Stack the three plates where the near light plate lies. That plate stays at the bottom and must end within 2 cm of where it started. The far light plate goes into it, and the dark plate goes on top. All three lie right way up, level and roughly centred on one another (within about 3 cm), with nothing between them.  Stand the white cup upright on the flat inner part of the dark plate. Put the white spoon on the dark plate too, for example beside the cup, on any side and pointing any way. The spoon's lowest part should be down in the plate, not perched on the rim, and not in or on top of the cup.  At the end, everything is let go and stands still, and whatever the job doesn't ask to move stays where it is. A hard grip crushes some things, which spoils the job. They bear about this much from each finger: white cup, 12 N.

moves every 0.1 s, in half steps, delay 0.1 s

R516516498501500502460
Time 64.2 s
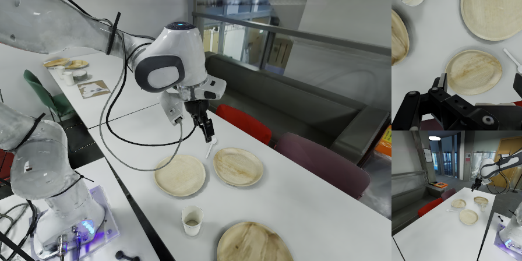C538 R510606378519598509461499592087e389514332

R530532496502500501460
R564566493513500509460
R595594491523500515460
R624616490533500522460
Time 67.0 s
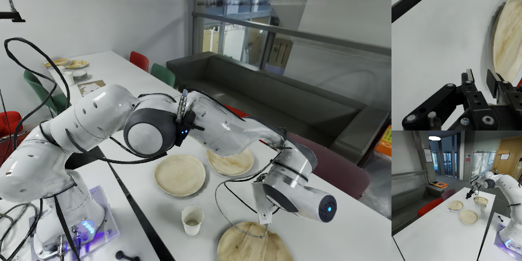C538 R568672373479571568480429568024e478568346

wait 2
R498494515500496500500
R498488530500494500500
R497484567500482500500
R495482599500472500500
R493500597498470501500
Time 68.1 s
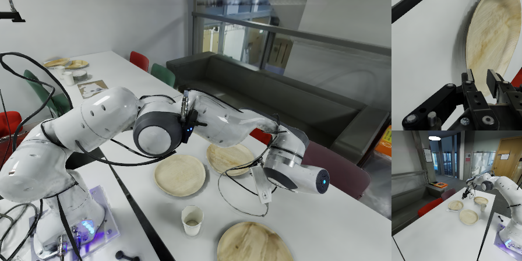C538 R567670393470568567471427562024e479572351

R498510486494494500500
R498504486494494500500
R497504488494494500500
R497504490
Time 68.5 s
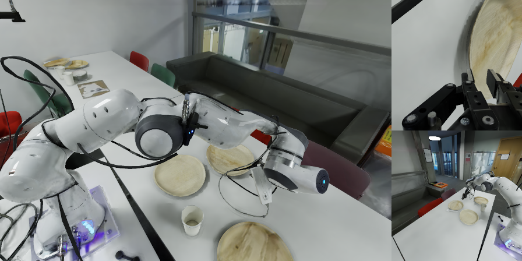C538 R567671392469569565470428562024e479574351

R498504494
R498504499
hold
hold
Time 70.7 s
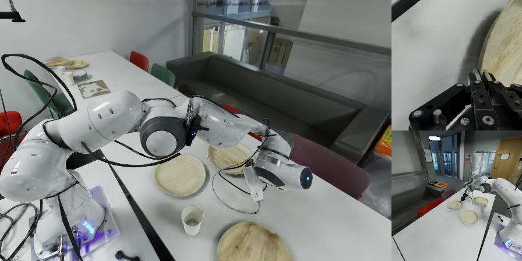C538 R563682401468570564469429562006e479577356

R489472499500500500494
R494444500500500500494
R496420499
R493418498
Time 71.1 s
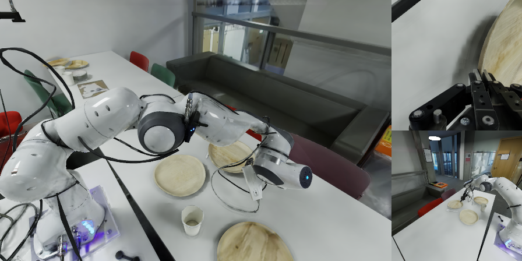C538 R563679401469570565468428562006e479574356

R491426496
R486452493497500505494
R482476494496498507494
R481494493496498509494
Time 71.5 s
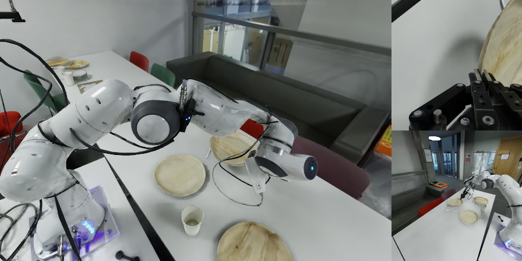C538 R564668402471570566466428561006e476567356

R483502492494498510494
R487502491494498510494
R490500492496498507494
R492498492496498507494
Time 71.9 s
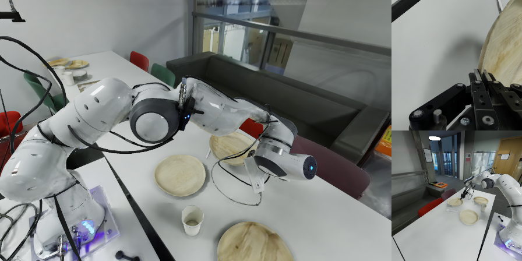C538 R563668402470569566468428561006e476566356

R496498493495498505494
R498498494
R503498497
R506498500
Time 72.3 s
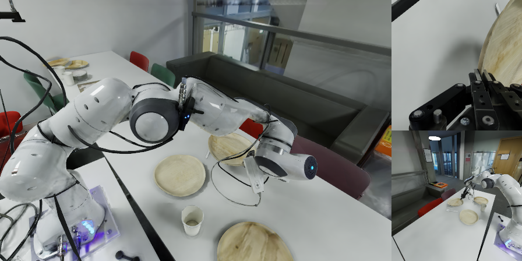C538 R561668401468570564470428563006e476566356

R504500501
R504502501
R502504501
R502506499
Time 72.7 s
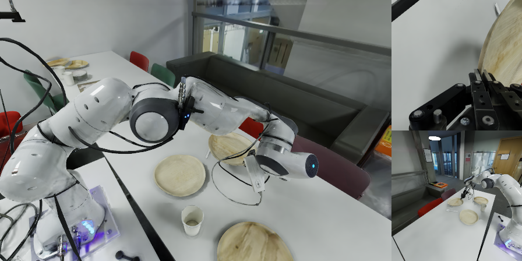C538 R561667401468570564469429563006e476566356

R502506499
R502506499
R502506499
R502504501
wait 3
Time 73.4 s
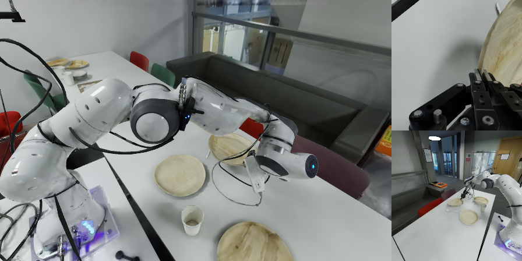C538 R562668401468570564469429563006e476566356

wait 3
R478496494502496499494
R455492487501492498494
R413488476503468495494
R372482464504448493494
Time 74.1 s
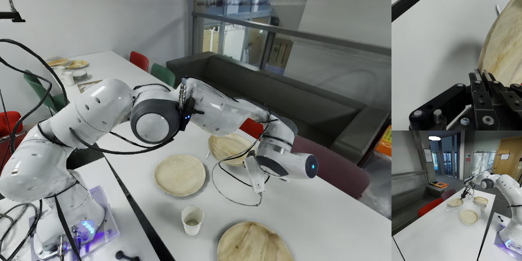C538 R560668401466570563468429562006e476566356

R342478459504430491494
R327476457506422490494
R319476457507418488494
R315478458510416489494
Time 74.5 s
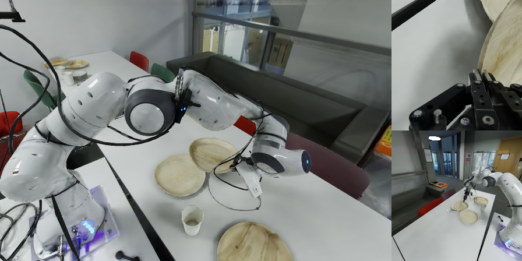C538 R542668394449571549447430547006e473560357

R326492462510428489494
R337506465510438491494
R373530474509460494494
R408554481508476492494
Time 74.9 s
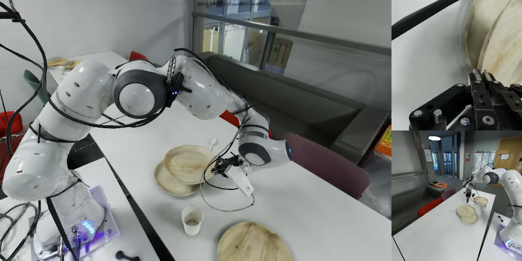C538 R521669389436571530433430525006e468551360

R441556489506488492494
R461552494506494492494
R475532498504496493494
R485520504504496493494
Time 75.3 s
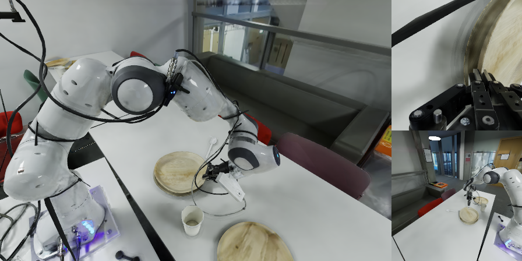C538 R513676386435571527431430520006e467550362

R487510506505496495494
R488506507505496495494
R489506507505496495494
R489506505505496495494
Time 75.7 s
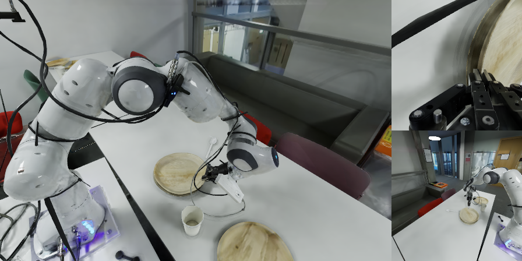C538 R513678386435571527431430520006e467550362

R489504505505498495494
R490500501
R492494500
R496488499
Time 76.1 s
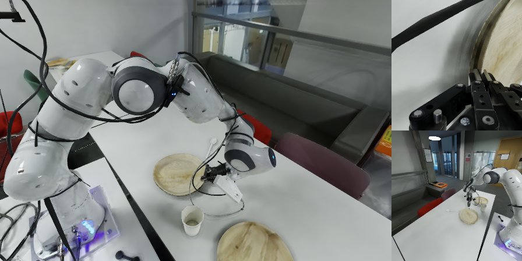C538 R512680387436572527429431517006e467550362

R500488500
R500492500
hold
hold
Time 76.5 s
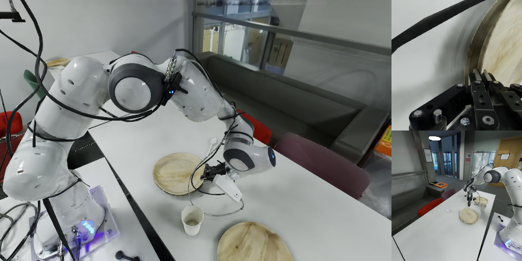C538 R511678387437573528429432517006e466548361

R501504502
R501504502
R502504501
R502504499
R502504499
R502504499
R502504499
R502504499
R502504499
R502504499
R502504499
hold
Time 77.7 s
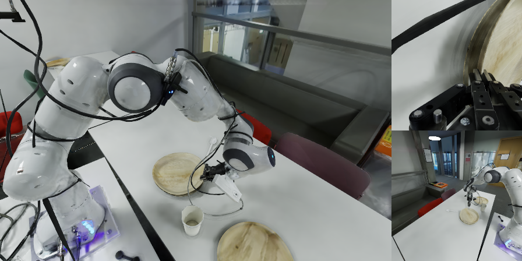C538 R511678387437572528429432517006e466548361

hold
hold
R504500501
R504498501
R502498501500500500514
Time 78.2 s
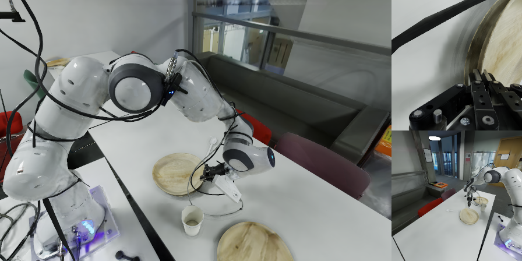C538 R511678387437572528429432517006e466548361

R501496502500500500511
R499494502500500500511
R497494503500500500509
R509478495
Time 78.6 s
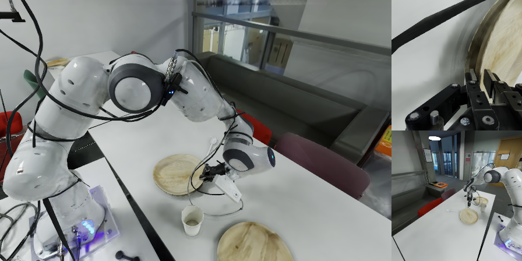C538 R511678387437573528429432517016e466548361

R522462490
R533444485
R536426478
R544432463497486505508
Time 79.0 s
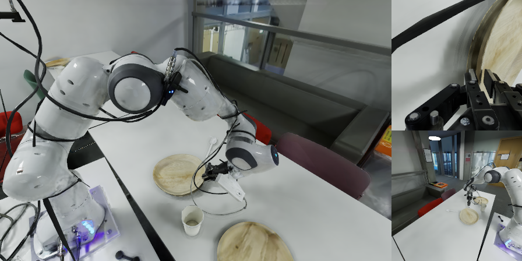C538 R515675386438573528428433517017e466548360

R549442452495472505508
R561462440493446504506
R570482436493424504500
R579500433493408504500
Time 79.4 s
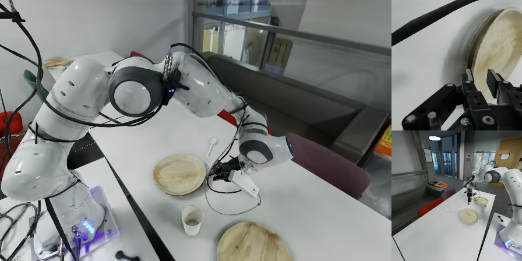C538 R523667379435574517426434508025e468551359

R586510436493402506500
R589512437493400506500
R589512439493402506500
R591508438493400504500
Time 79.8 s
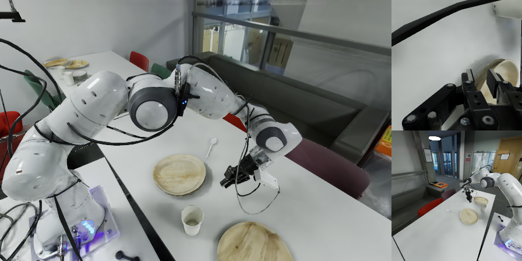C538 R534667368436575483430434475024e473563363

R591502436493398504500
R590500435491398505500
R593500436493398504500
R590504433493402504500
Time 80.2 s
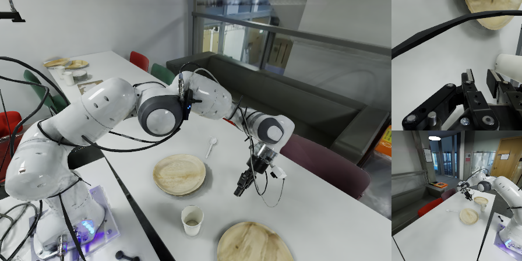C538 R548669358453573451450432447024e474570367

R582508428493404504500
R558512431495428503500
R535512437497450505500
R509500456500472506500
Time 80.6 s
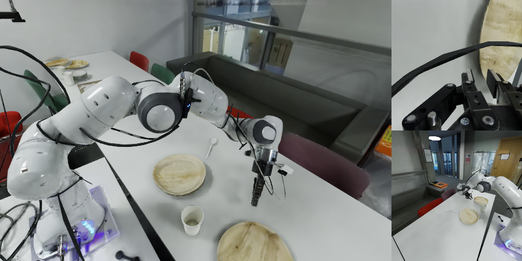C538 R562672349479571433475430433024e474570370

R497490474500484506500
R491484488501490504500
R490484494501492504500
R488484495501494502500
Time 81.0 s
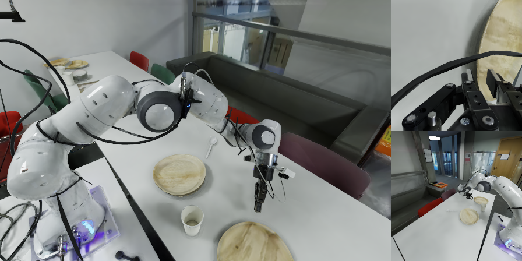C538 R564674346482570431481429432024e473569369

R488484495501494502500
R489488497
R487492497
R489498499
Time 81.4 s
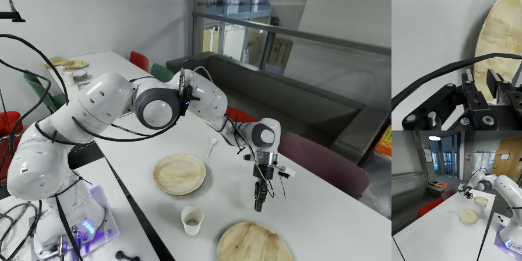C538 R564672345484571431483429431024e473566369

R493502498
hold
R503502497
R506502498
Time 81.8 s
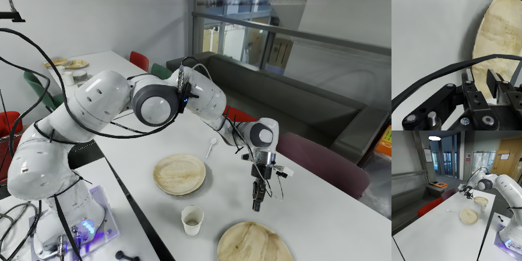C538 R562672345484571431484429431024e472564369

R506500500
R506502500
R505502503
R505502503
R505502503
R504502501
R504502501
R504502501
R504502501
R504502499
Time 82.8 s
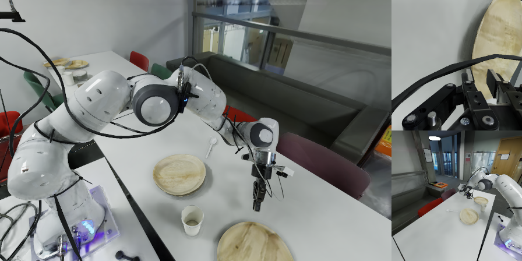C538 R562671345484571431484429431024e472564369

R502504499
R500504500
R500504500
hold
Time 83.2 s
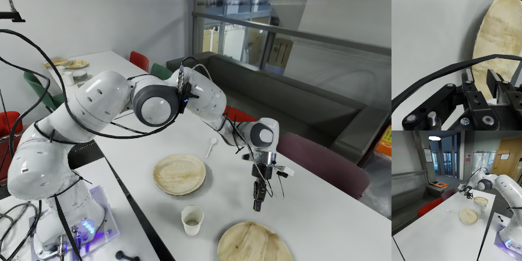C538 R563672345484571431484429431024e472565369

hold
hold
hold
R498498499
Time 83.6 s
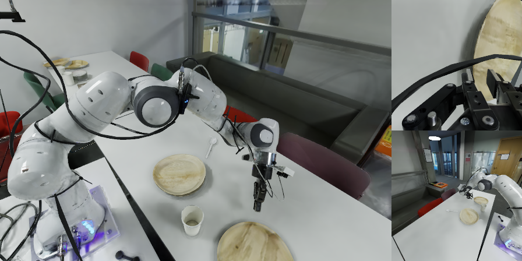C538 R563672345484570431484429431024e472566369

R495514481
R495530464
R492548446501502504500
R489562437
R492560446
R493550458
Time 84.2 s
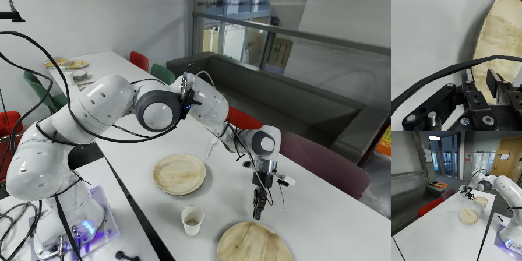C538 R562678338481570431483428433024e474568367

R494530477502494499500
R495514491501494498500
R498504499501494498500
hold
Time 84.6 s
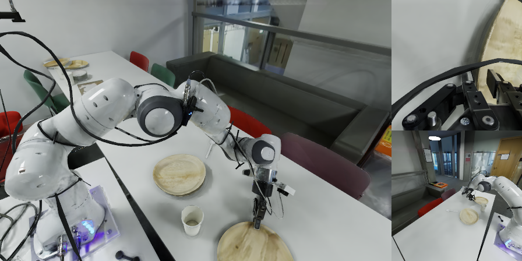C538 R561682334481569431483428433024e475570366

R496500501501496498475
R496500501501496498475
R494498502502496499478
R492494500502498499487
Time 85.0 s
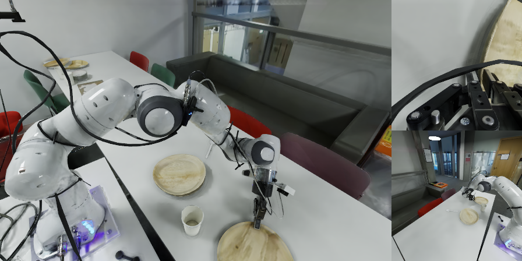C538 R562683334482570431484428432009e475570366

R492476502502500499494
R494460502502500499495
R496426501500500500495
R496398501
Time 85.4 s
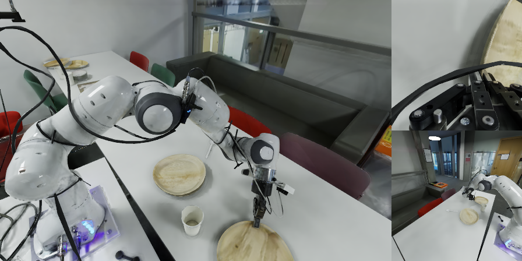C538 R562681334483570431484429431005e474567366

R494396500
R489402499
R485434498500500506495
R484464496498500507495
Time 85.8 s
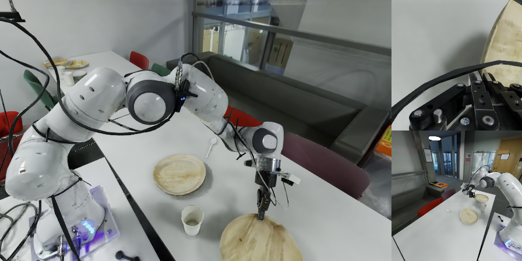C538 R563668335485571432482430431005e471559365

R486484493498500507495
R488494495496500507495
R493494496498500507495
R495492497498500507495
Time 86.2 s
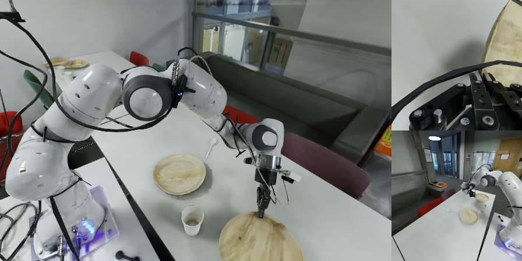C538 R562665334485571432483430431005e470557365

R497492497
R499492498
R504494501
R507496502
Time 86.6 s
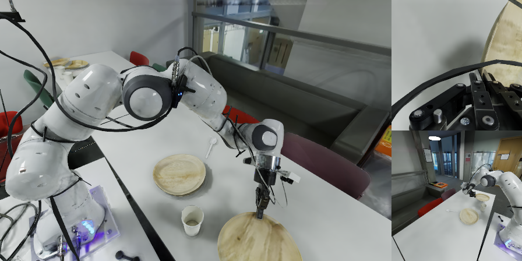C538 R560665334483570431485429431005e470557365

R507498502
R505502503
R502504501
R501506502
